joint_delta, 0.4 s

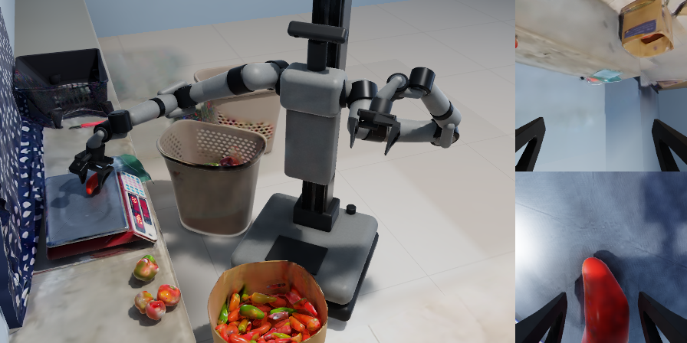R joints -16 62 8 -93 -11 75 -69, 479 -577 594, 23 -13 -96, 9 -98 15, 59. L joints 34 71 113 -142 25 -69 -90, 321 244 835, 77 -1 -64, 3 100 1, 89. Torso joints 280. Base. Camera 1562 448 1594, -76 -32 -56, -39 92 0

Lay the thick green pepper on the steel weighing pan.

R506533506464509524478501 B500500500
